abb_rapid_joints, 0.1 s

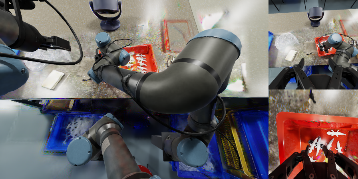R joints -39 -122 -93 -55 87 -51, 523 167 46, 5 1 -100, 98 20 5, 56. L joints -46 -54 -109 -85 71 42, 381 306 428, 50 -1 -86, -3 -100 -1, 88. Camera 80 6 753, 37 1 -93, 1 -100 0
T_ROB_R: MoveAbsJ [-39.1,-121.5,-92.6,-55.1,87.4,-50.7], vmax, fine, tool0;
T_ROB_R: g_MoveTo 56.2;
T_ROB_L: MoveAbsJ [-46.2,-54.2,-109.4,-84.6,70.9,41.6], vmax, fine, tool0;
T_ROB_L: g_MoveTo 87.6;

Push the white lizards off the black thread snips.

T_ROB_R: MoveAbsJ [-39.0,-122.0,-93.6,-53.2,87.1,-53.2], vmax, fine, tool0;
T_ROB_R: g_MoveTo 57.6;
